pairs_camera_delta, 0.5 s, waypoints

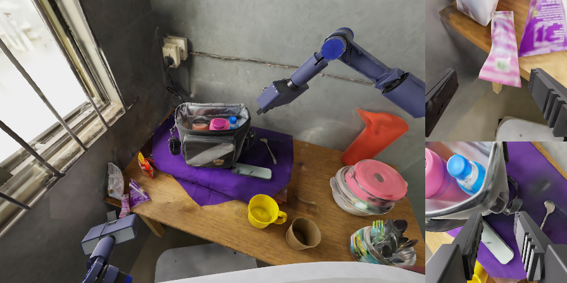R 185 -113 682, -38 40 84, 82 -27 50, 23. L -351 291 700, -25 -7 97, 94 -25 23, 52. Base. Head -8 50. Camera 769, 1 -65 -76

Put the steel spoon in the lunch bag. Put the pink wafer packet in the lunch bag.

R: position x=+96 y=+47 z=+55 rotation rx=-13.5 ry=+19.2 rz=+2.0 grip=-1 | L: position x=+1 y=+1 z=+24 rotation rx=+0.0 ry=-0.4 rz=-0.3 grip=+1 | base forward=+0 left=+0 turn_left=+0.0 | head pan=+0.1 tilt=-0.1
